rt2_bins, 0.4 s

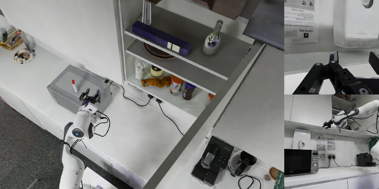R 485 336 575, 88 45 -18, -46 89 -3, 59. Camera -42 -391 1862, 45 29 -85, 56 -83 1

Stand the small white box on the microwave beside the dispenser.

0 145 70 173 127 129 106 83
